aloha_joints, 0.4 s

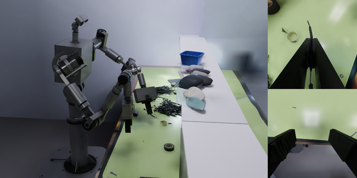R joints 131 -73 -54 -107 12 147 -8, 349 -441 133, 3 0 -100, 2 -100 0, 72. L joints 11 101 -26 -56 -47 56 -27, 451 -136 85, 28 -51 -81, -86 -51 2, 4. Camera 509 -1779 844, -9 93 -34, 100 10 0
[0.196, 1.769, -0.462, -0.981, -0.818, 0.985, -0.467, 0.05, 2.289, -1.281, -0.951, -1.869, 0.208, 2.566, -0.136, 1.00]

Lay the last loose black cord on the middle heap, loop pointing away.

[0.181, 1.743, -0.454, -1.003, -0.835, 0.994, -0.472, 0.02, 2.294, -1.277, -0.950, -1.862, 0.209, 2.564, -0.138, 1.00]
